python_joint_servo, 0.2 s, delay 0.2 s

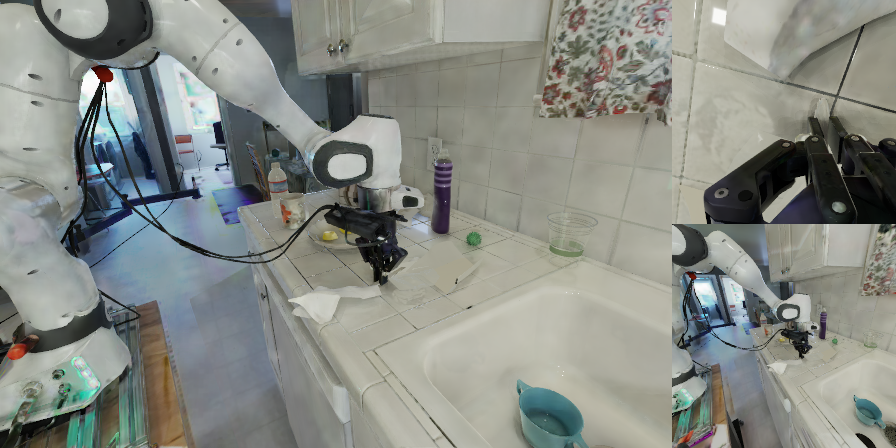R joints -17 24 -2 -114 1 139 -28, 573 -200 225, 0 -1 -100, -15 99 -1, 12. Camera 172 -698 614, 47 80 -37, 84 -53 -7
arm.servo_j([-0.301, 0.416, -0.033, -1.997, 0.021, 2.421, -0.480])
arm.gripper.move(0.012)

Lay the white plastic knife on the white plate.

arm.servo_j([-0.307, 0.409, -0.031, -2.006, 0.027, 2.416, -0.489])
arm.gripper.move(0.000)
